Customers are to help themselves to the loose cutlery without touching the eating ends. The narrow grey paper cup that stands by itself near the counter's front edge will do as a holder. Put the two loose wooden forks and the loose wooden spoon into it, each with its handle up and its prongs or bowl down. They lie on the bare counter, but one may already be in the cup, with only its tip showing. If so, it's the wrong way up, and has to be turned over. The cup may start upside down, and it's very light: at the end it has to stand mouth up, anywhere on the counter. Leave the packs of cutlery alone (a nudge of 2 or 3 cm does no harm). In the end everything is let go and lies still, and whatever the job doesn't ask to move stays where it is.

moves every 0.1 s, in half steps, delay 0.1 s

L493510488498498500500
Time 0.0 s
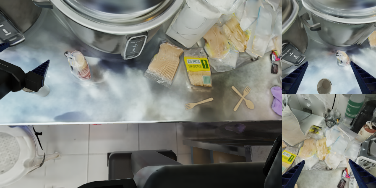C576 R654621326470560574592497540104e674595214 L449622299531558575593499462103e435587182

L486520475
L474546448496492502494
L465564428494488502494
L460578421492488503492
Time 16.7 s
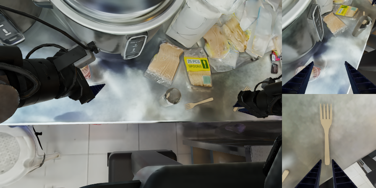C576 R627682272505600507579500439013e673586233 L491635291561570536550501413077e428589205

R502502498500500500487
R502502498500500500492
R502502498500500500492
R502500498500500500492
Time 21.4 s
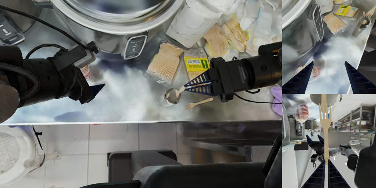C576 R548625278405525481520501402009e661607245 L491635291561570536550501413077e428589205

R502576498
R502576498496498500492
R504576498496496500492
R504570500
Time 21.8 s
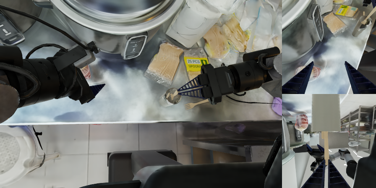C576 R548640277405524479522501403009e658613244 L491635291561570536550501413077e428589205

R502562500498498498492
R502544498
R502528498
R500516498500500498514
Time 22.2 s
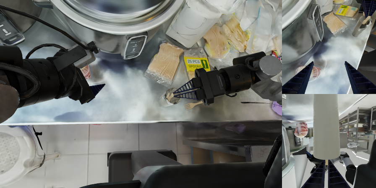C576 R549649278406525478523500403009e655618245 L491635291561570536550501413077e428589205

R500508496500500498514
R500502496500500500510
R500502496
hold
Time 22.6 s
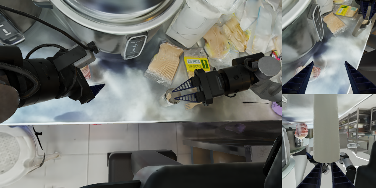C576 R549650277406525478523500403021e655618244 L491635291561570536550501413077e428589205

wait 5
R508486501
R516472505
R541440509501500492500
R559416510505498484500
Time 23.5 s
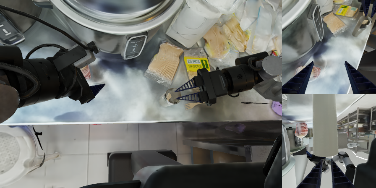C576 R553645278407528478523498403021e659611244 L491635291561570536550501413077e428589205

R583418512512498471500
R597434509515496459500
R609474508516496453505
R615508507516496453505
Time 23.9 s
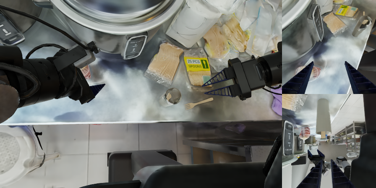C576 R570633279416550479524500403022e668593242 L491635291561570536550501413077e428589205

R605548504514496453500
R593572505514496453500
R576592498510496453500
R564600499512498453500
